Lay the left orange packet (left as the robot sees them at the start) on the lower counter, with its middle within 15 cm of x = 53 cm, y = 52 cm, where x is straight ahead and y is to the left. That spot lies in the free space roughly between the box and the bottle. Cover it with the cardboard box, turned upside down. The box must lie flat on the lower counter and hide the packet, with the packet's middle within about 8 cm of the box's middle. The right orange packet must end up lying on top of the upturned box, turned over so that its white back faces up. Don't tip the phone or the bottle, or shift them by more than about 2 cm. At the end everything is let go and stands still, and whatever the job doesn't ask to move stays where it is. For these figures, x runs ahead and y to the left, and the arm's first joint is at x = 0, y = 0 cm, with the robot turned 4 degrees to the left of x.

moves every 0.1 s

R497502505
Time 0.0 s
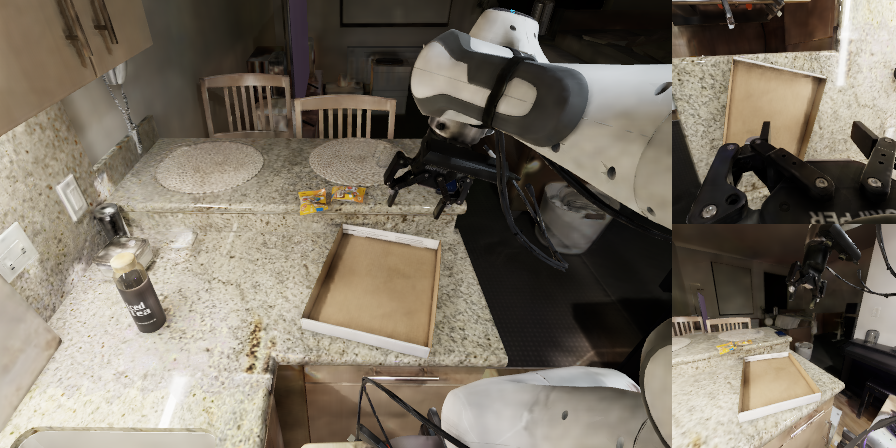C538 R537607395474597502404474505088e570545274

R494505510502500499500
R487510522504499498500
R480514533506499498500
R482513528505499498500
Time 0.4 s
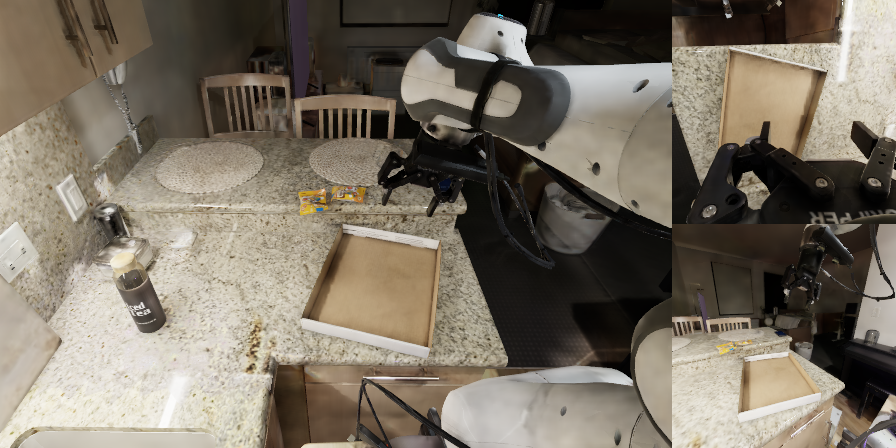C538 R535609399475597505403475504088e570544276

R481515531505500498500
R479515535505500498500
R476515540506500497500
R481511531505500498500
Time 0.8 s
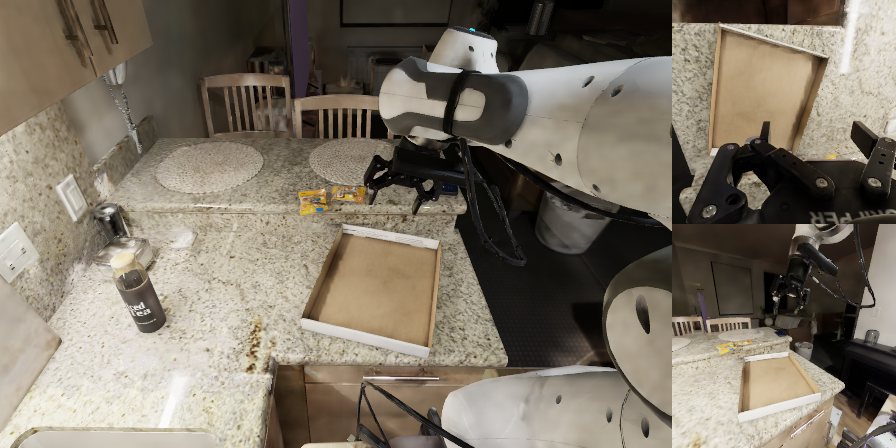C538 R530614407477597509403477501088e568542283

R480511533505500498500
R480512536506500497500
R477513541507501497500
R482511532505501497500
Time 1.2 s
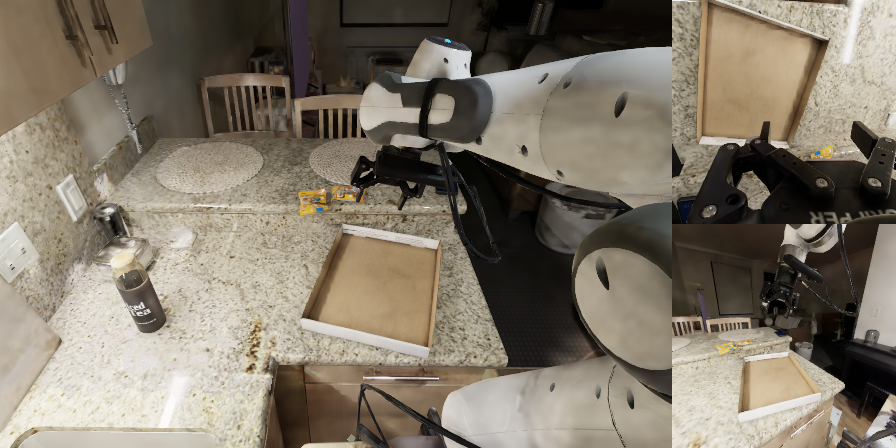C538 R523619417479597515402478499088e566540291

R482512533505500497500
R481513537506500497500
R478514542507500496500
R482511533505500497500
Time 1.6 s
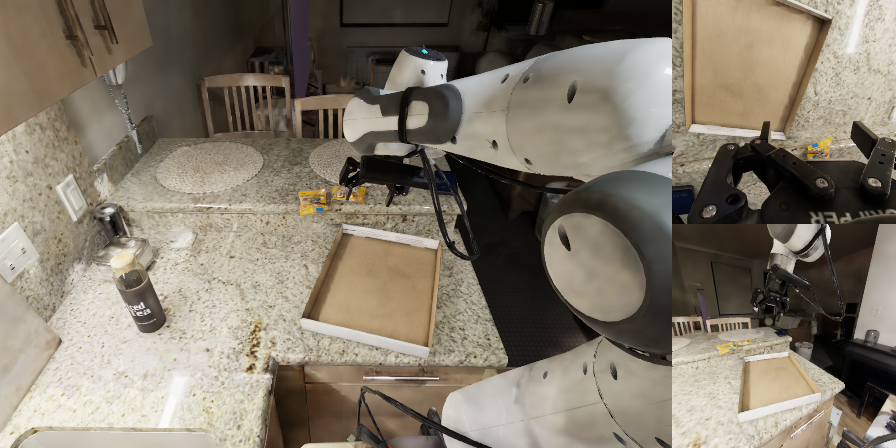C538 R518623426481596520402481497088e563539300

R481512534505500497500
R480512537506500497500
R478514542507500496500
R481511533505500497500
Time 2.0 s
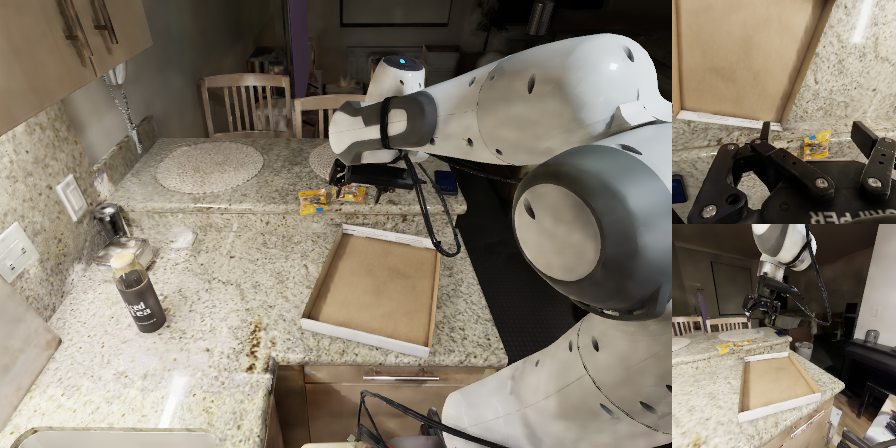C538 R512627435483595525401484496088e561539309

R480513535505500498500
R479513538506500498500
R477514543507500497500
R481511533506501498500
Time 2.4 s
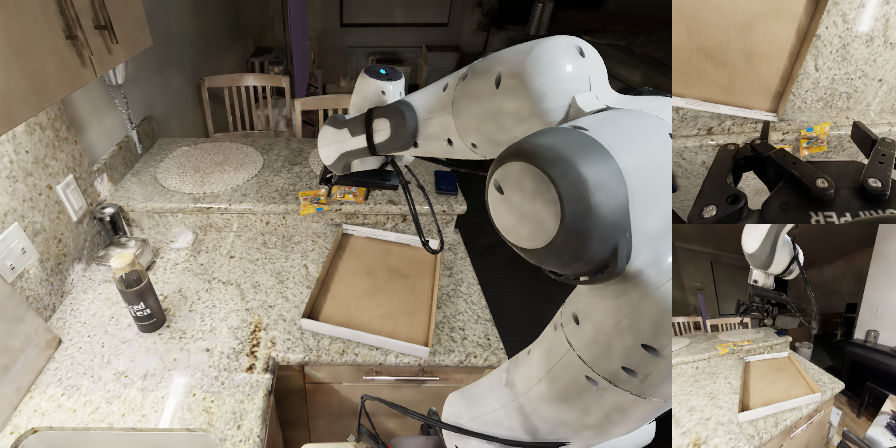C538 R508631443485595529401486494088e559540317

R480512535506500498500
R479512537506500498500
R476514542507500497500
R480511533505500498500
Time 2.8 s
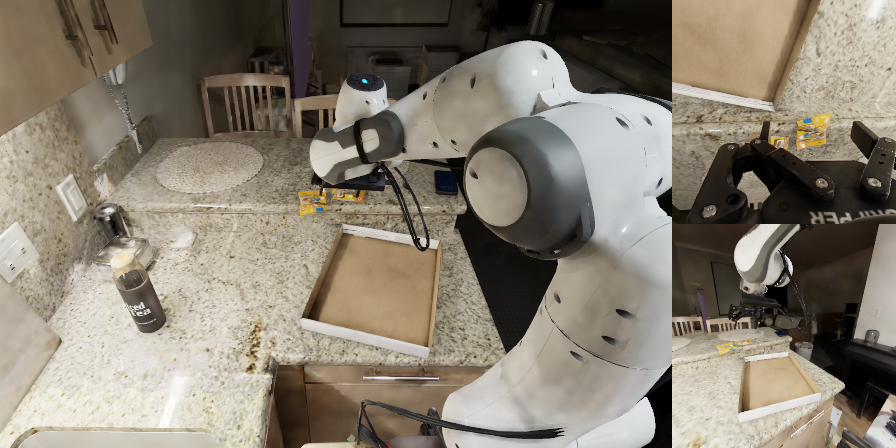C538 R502636453488593534401490493088e557542327

R478513535506500499500
R477513538506500499500
R475514543507500498500
R479511534506500499500
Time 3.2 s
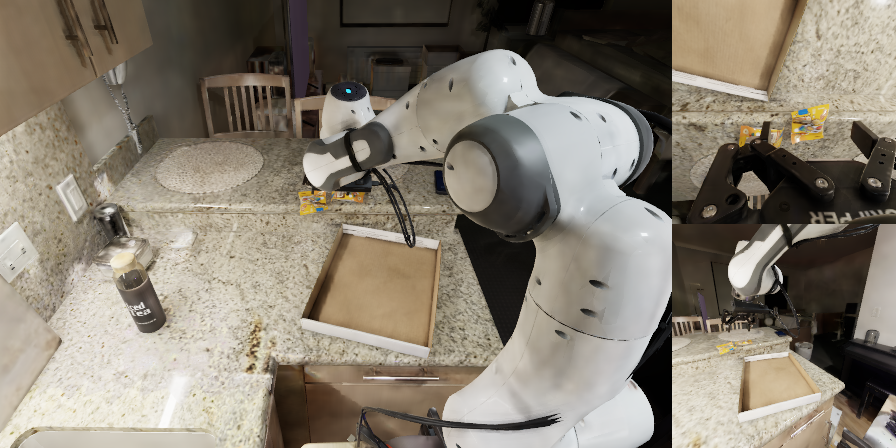C538 R496640462489592539401492492088e555546337

R480513537506500499500
R481514539507500498500
R480516544508500497500
R483512535506500498500
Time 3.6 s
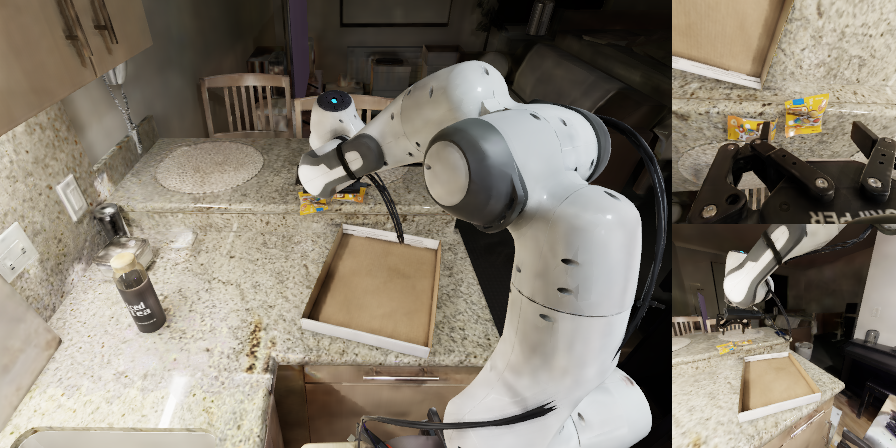C538 R491645471491590544401495491088e552551345

R484516537506500498500
R486518539507500498500
R487519541508500498500
R489516534507500499500
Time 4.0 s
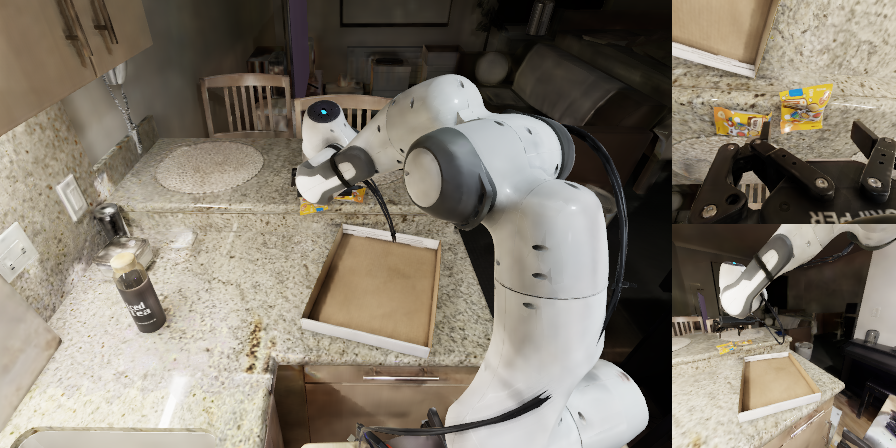C538 R488651480493587548401497490088e548557353

R491515531506500499500
R494512527505500499500
R495510525505500499500
R496508522505500499500
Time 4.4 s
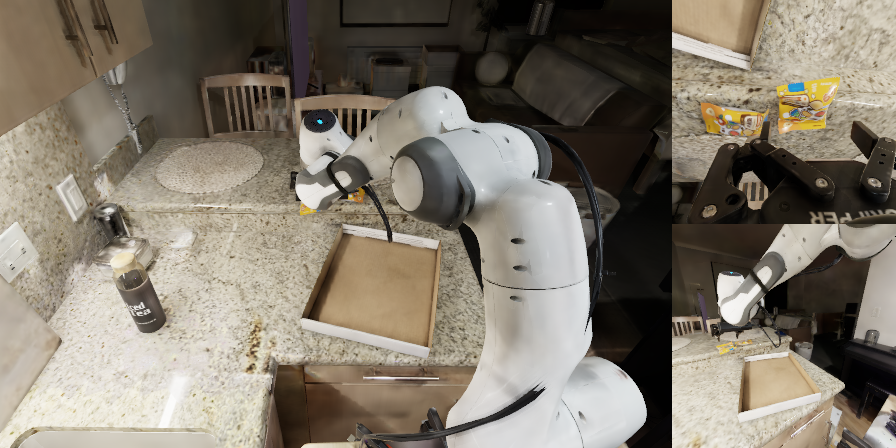C538 R486655486493586551401499490088e545562358

R496507520505500499500
R497505516504500499500
R497504514504500499500
R498503513504500499500
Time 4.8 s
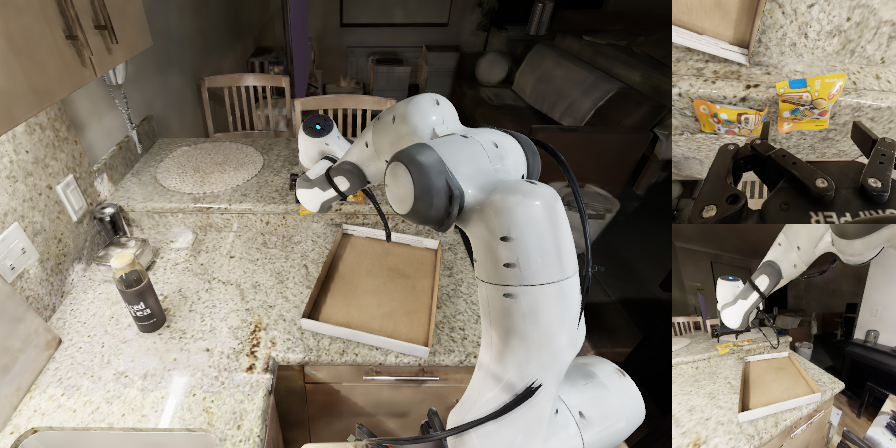C538 R486658490494585553401500489088e544565361

R498503513504500499500
R499504512503500499500
R499503510503500500500
R499501509
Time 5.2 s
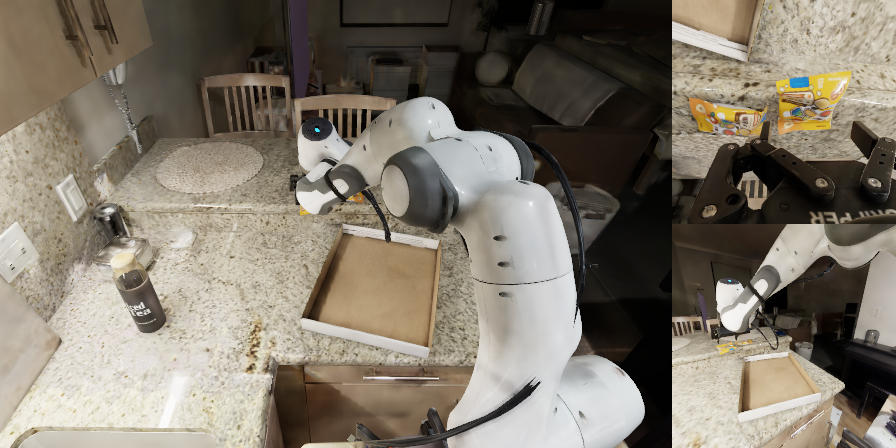C538 R485660492494584553401500489088e543567362

R499499507
R499497506
R499497505
R500497504
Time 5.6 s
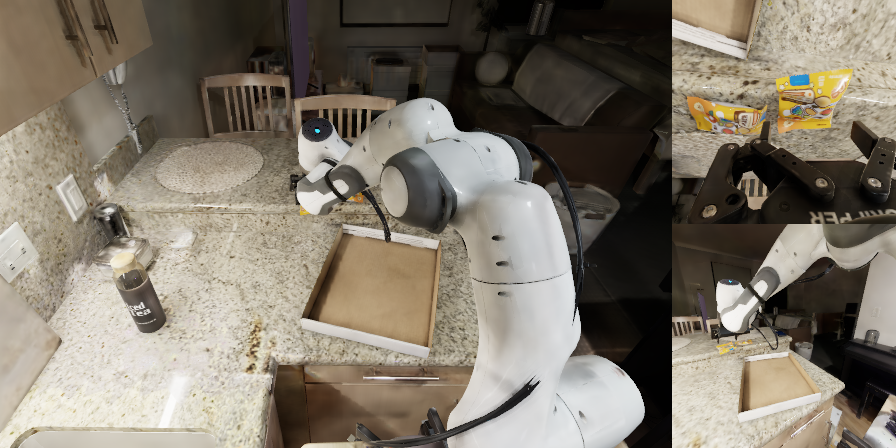C538 R485660493494584554401500489088e543567362

R500498503
R500499502
hold
hold
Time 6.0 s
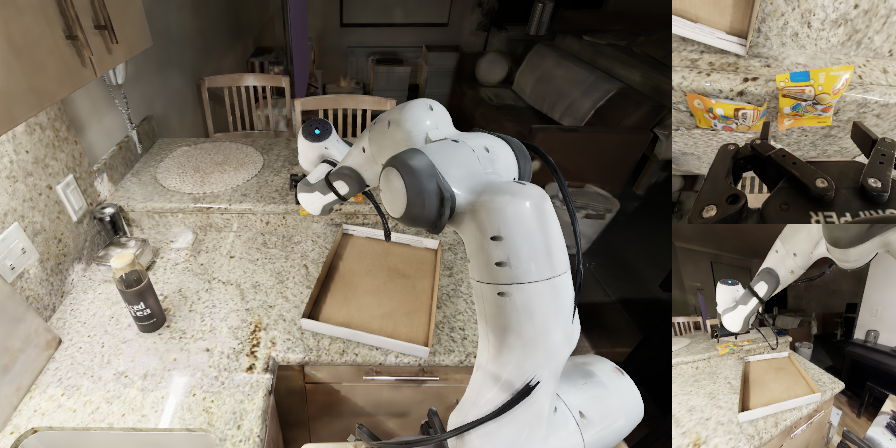C538 R485659493494583555401501489088e543568362

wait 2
R499502502
R499504503
R497508507
R496512510500499500500
R495516513
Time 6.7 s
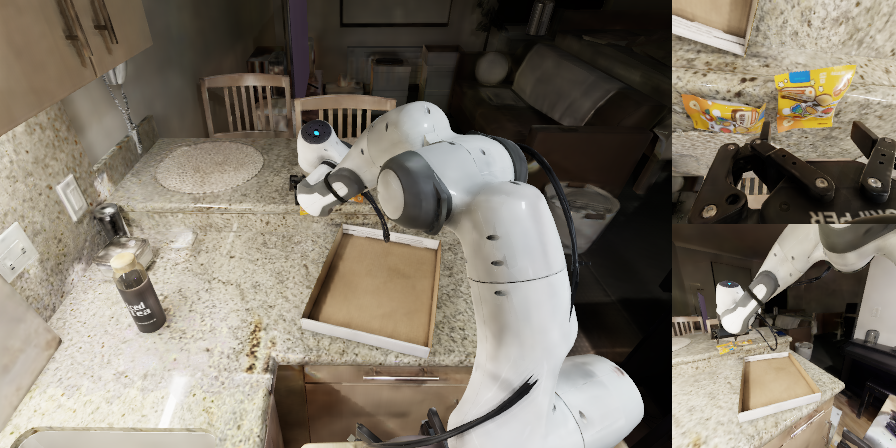C538 R485661495494583555401500489088e542570364

R494520514500498500500
R495521512
R496521510
R498518507
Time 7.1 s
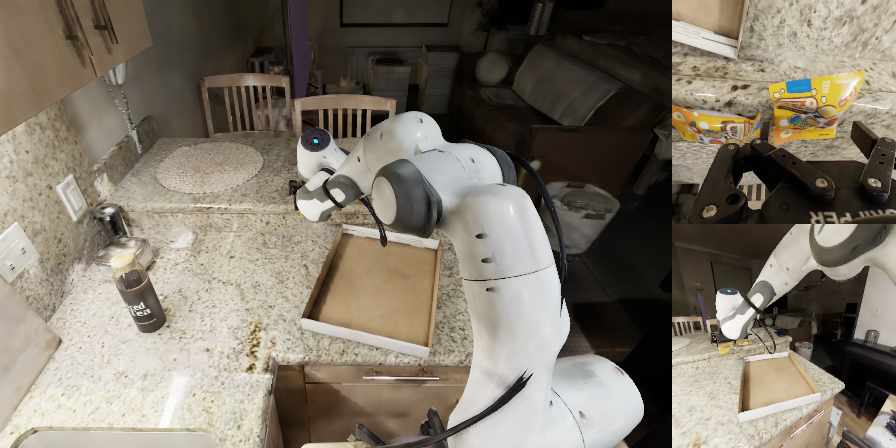C538 R483668497494583555401500489088e541574367

R499515505
R499511503
R500509502
R500507501
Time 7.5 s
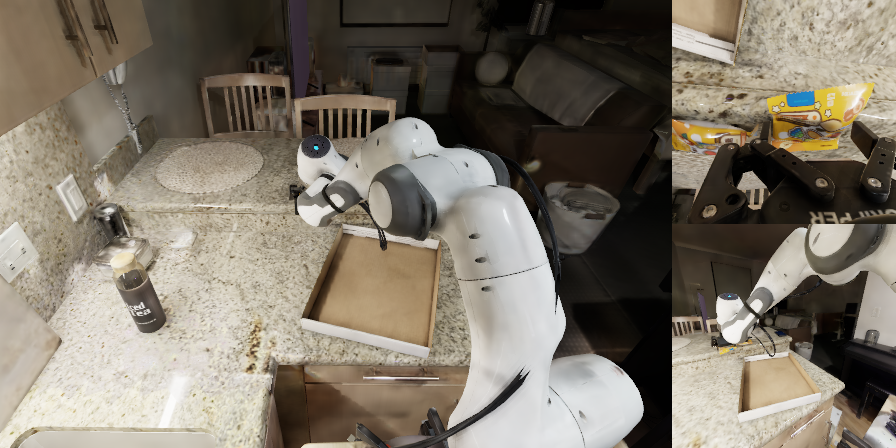C538 R483672498493583555401500488088e540577369

R500506501
R500506501
R500506501
R500505501
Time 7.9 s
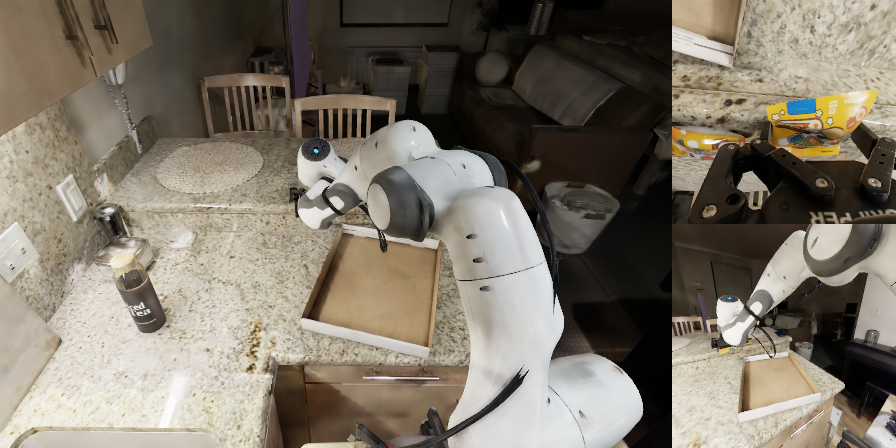C538 R483674498493583555401500487088e540578369

R501505500
R501504500
R501505499
R501505499
R501505499
R501505499
R501505499
R501505499
R501505499
R501505499
R501505499
R501501499
R501497499
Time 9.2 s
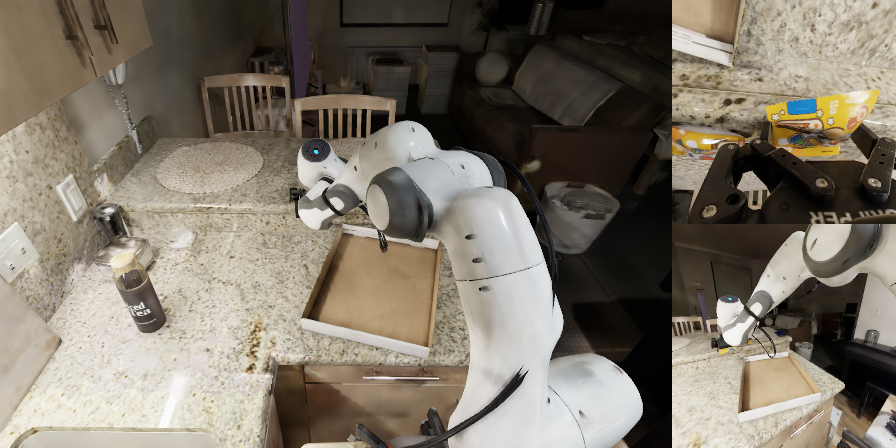C538 R483674499493583556401501487088e539578369

R501497499499500500460
R501497499499500500460
R501498498499500500460
R501499497499500500460
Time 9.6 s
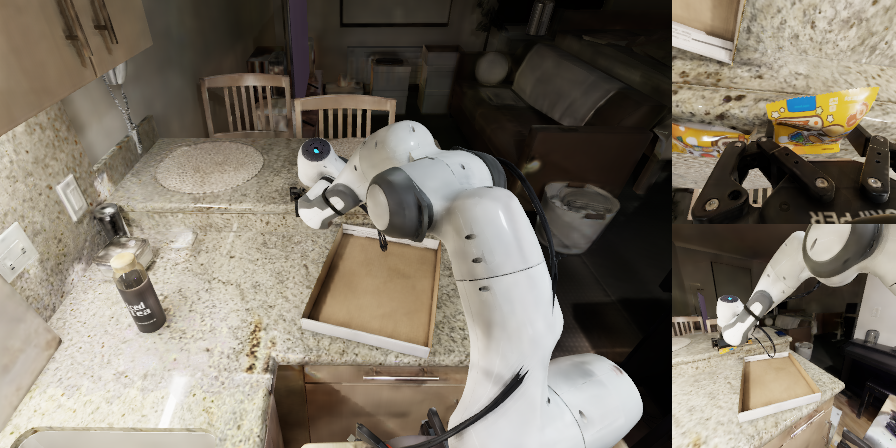C538 R483673499493582556401501487079e539578369

R501500497499500500460
R501500497499500500460
R501500497
R501500497
R501500497
R501500497
R501500497
R501500497
R501500497
R501500497
R501500497
R501500497
R501500497
R501500497
R501496496
R501491495
R499482490
R496474484
R490467473498500499490
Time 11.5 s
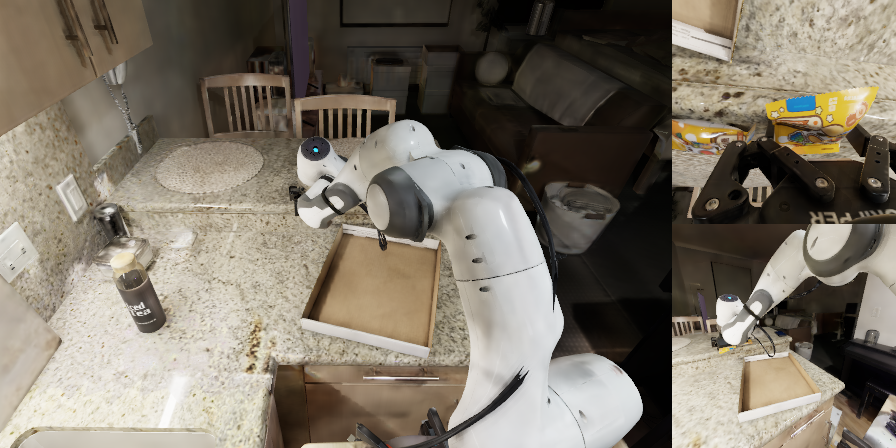C538 R483672499493582556401500487079e539578369

R486463461497500499490
R488468460496500499490
R487474454495500499490
R487480451495500499490
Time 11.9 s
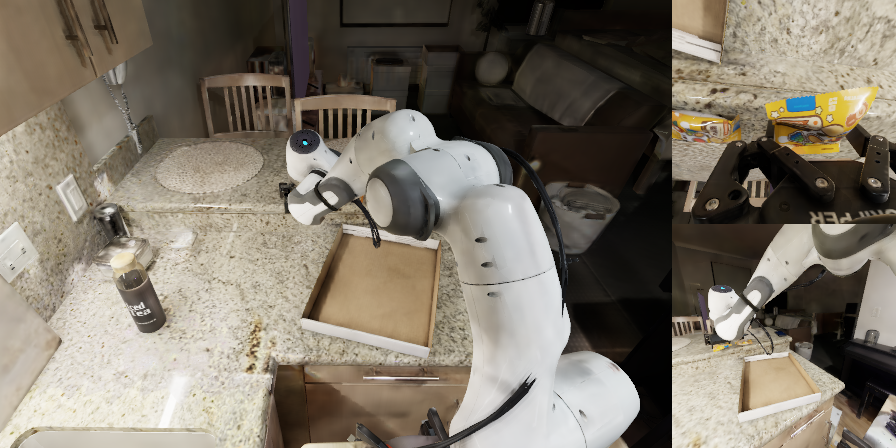C538 R476665491492583555401500486078e538571363

R486484447495500499490
R485490444495500498490
R486494443495500498490
R489496445496500498490
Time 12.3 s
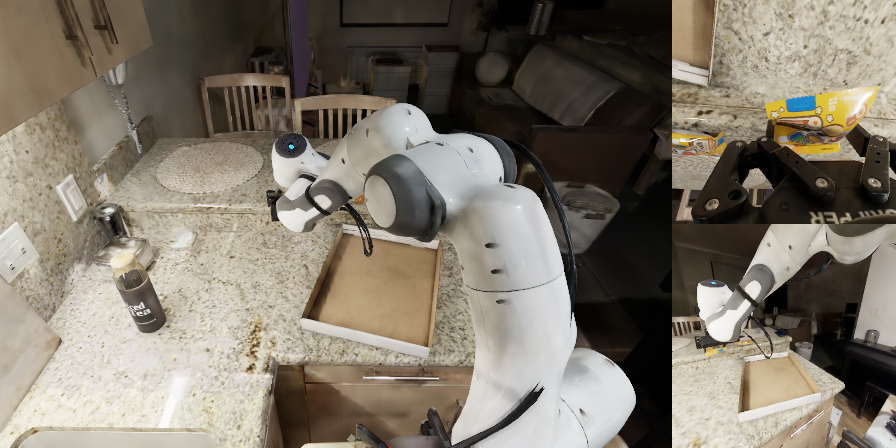C538 R468665478491585552401499485078e537566358

R492502447497501498490
R496506449497501498490
R497510450497500498490
R497513453497500498490
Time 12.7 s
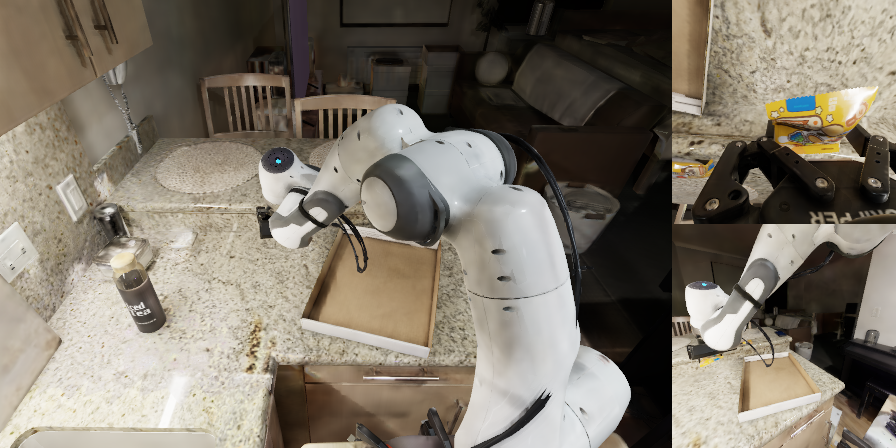C538 R464671464493587548401500485078e534563354

R497514455
R496515456499500499490
R499507467
R499507467499499500490
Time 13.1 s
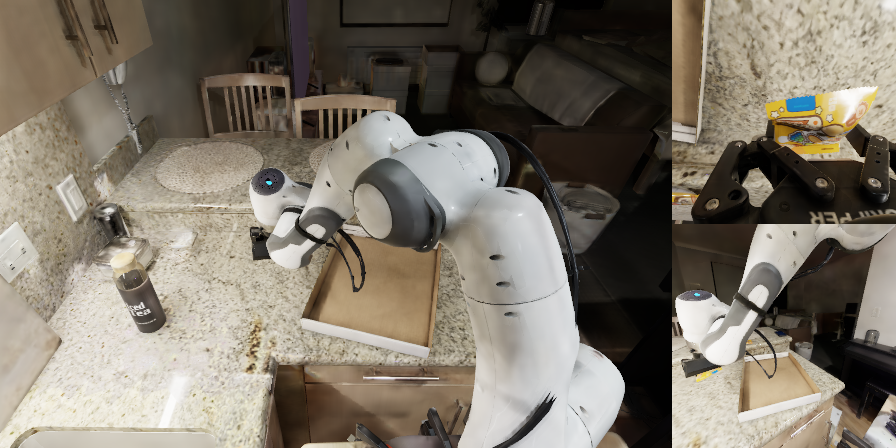C538 R461678454494589546401501485078e532563351

R498508467
R497512463499499500490
R498507470
R497510471
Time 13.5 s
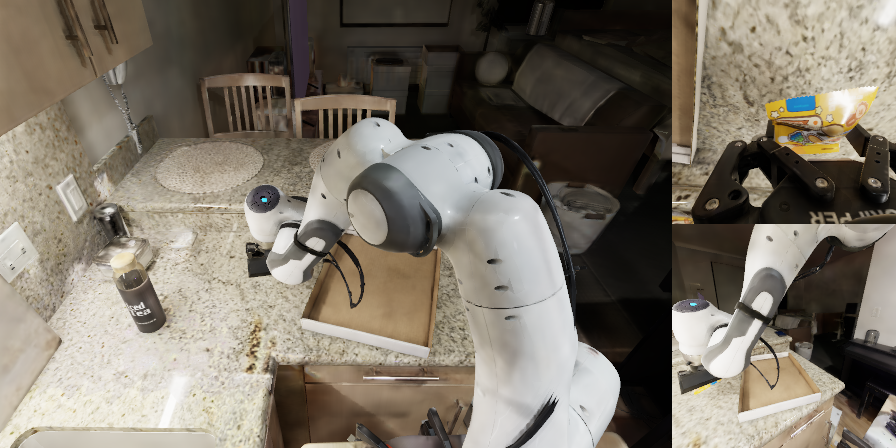C538 R459685445494590544401501485078e530563350

R497513473500499501490
R497516474
R497519478
R497519484500500500490
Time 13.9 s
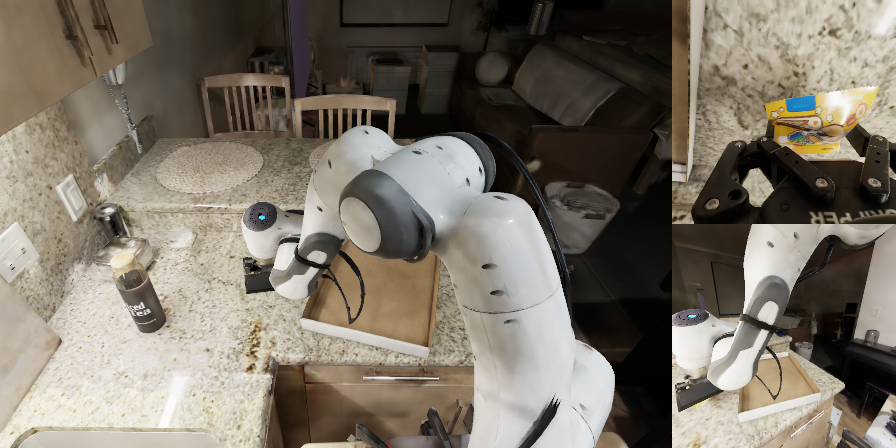C538 R458691438494590543401501484078e527563348

R497517489
R497513493
R497506497
R497503499
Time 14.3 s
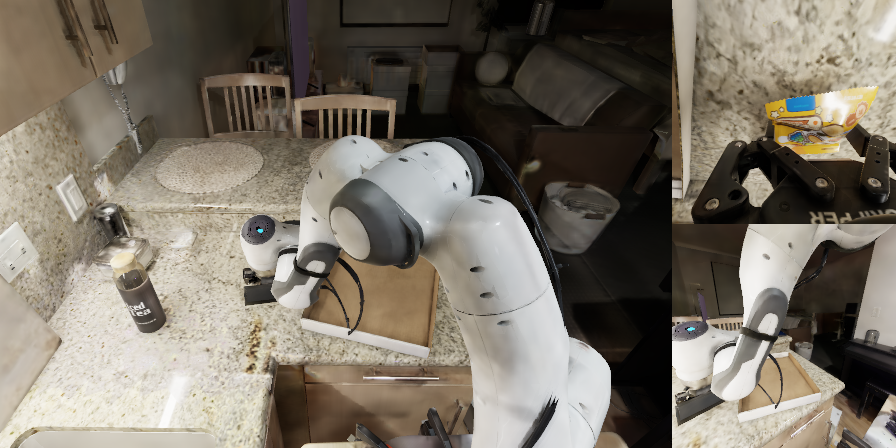C538 R457698434495590542401502485078e524566348

R497502501
R497502502
R497503502
R496503502
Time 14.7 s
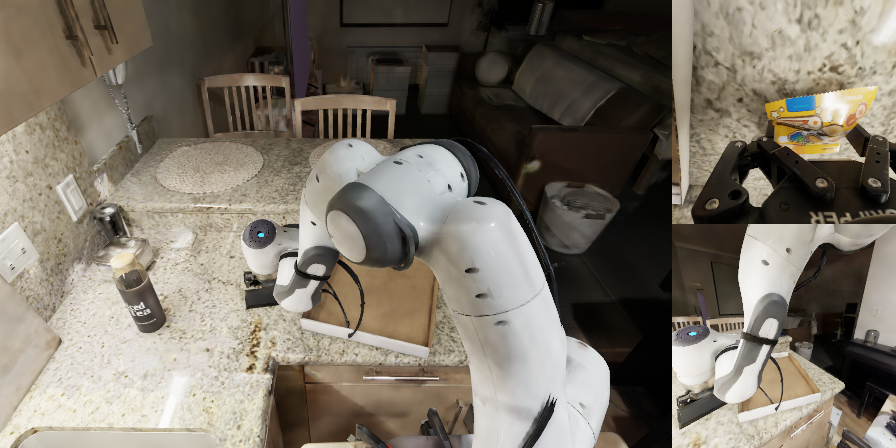C538 R458700433495590542401502485078e523567349

R496502503
R495501503
R495498504
R495496504
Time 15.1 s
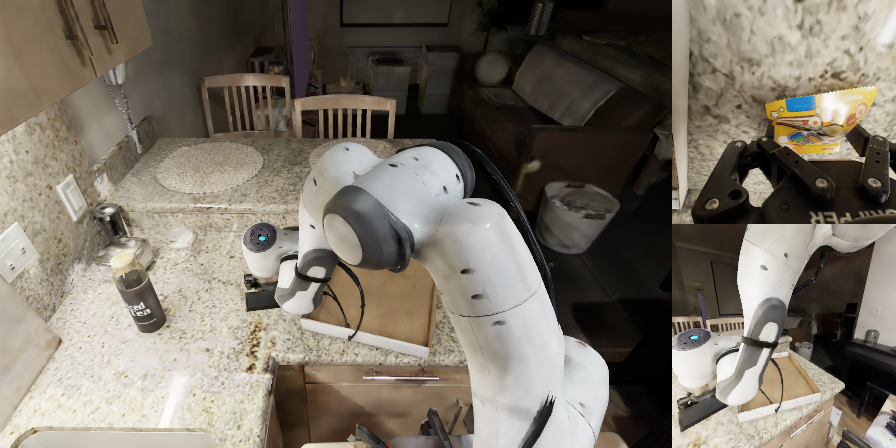C538 R458702433495590542401502485078e522568349

R496496504
R496496504
R496496504
R496496503
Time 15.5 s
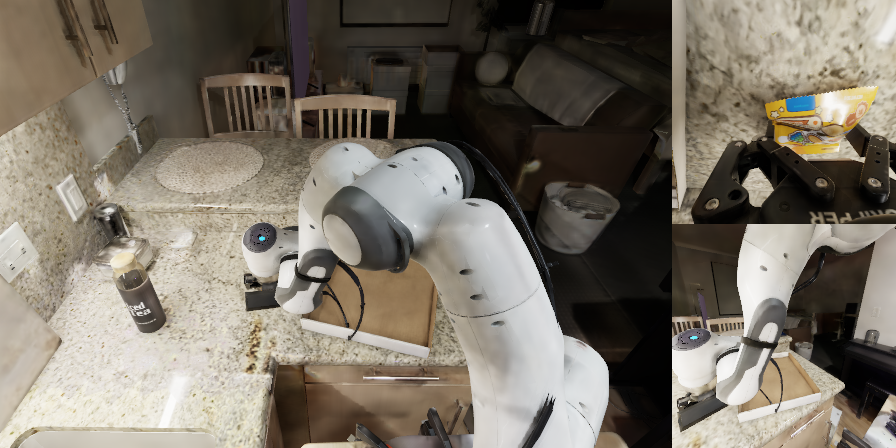C538 R457702434495590543401502485078e522568349

R497497502
R498498501
hold
hold
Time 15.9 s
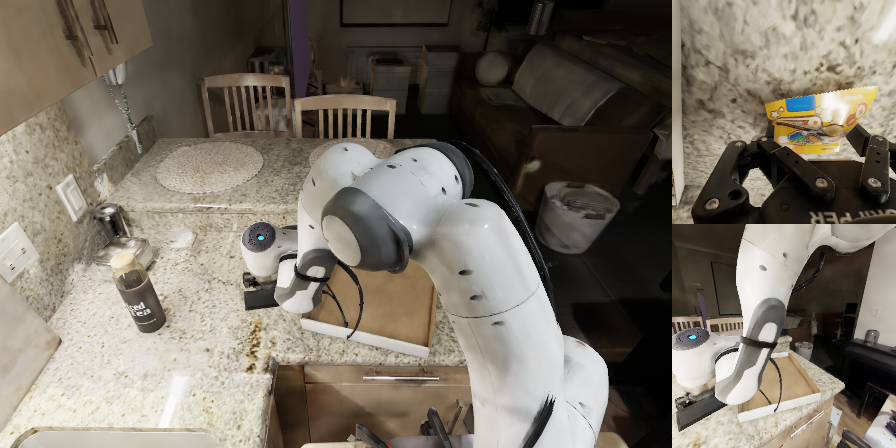C538 R456701434494590544401501484078e522568349

R501500500499500500514
R501500500499500500510
R501500500499500500510
R501500500499500500505
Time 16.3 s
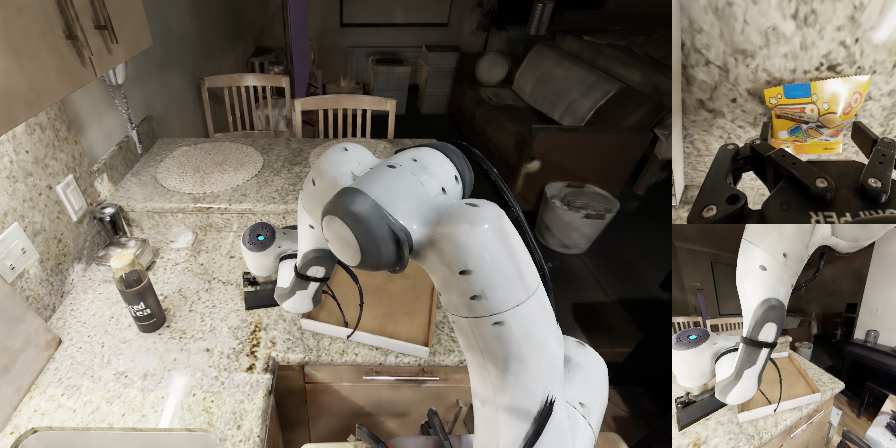C538 R457701434494590544401501484088e522568349

hold
hold
hold
hold
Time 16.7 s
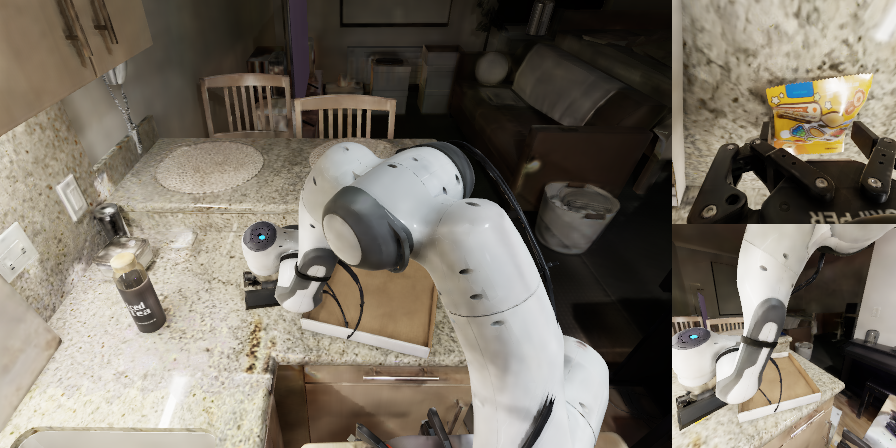C538 R457701435494590543401501485088e522568349

hold
hold
hold
R500494499
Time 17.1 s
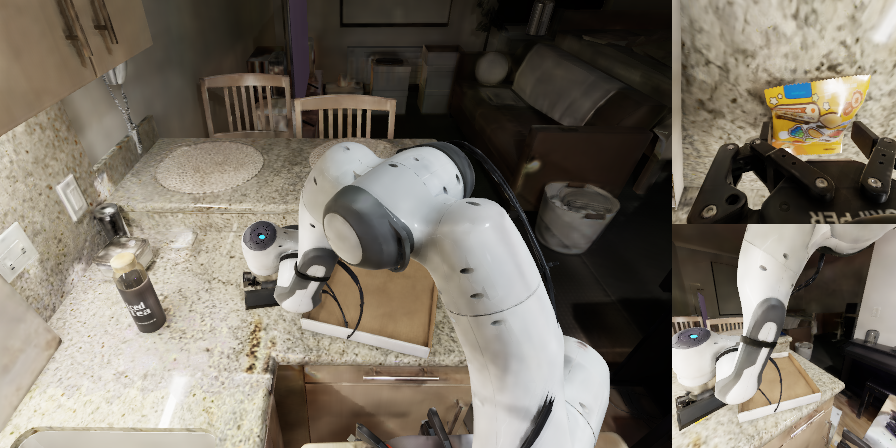C538 R456701434494590543401501484088e522568349

R501489500
R504480501
R509471501499502500500
R520465503495505499500
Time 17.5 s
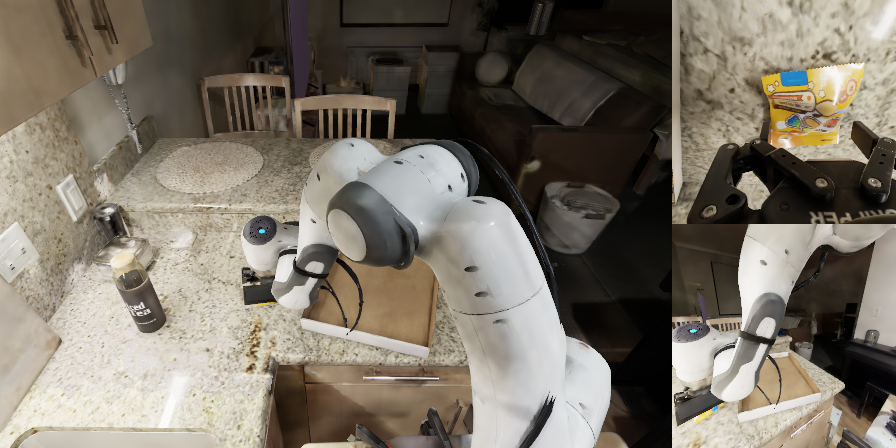C538 R456699435493590543401500484088e523567349

R531462503492508499500
R543468503488511499485
R551475502486513499485
R544484499488510499488
